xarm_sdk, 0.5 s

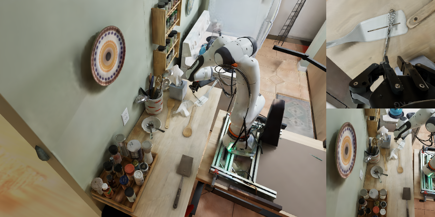R 381 -343 75, 4 -4 -100, 53 85 -1, 28. Camera 134 843 1193, 27 -60 -75, -91 -42 0
arm.set_servo_cartesian([380.7, -342.9, 74.9, -179.3, 2.9, 147.9])
arm.set_gripper_position(270)

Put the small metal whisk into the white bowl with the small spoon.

arm.set_servo_cartesian([379.6, -366.2, 11.2, -179.1, -0.4, 141.0])
arm.set_gripper_position(268)
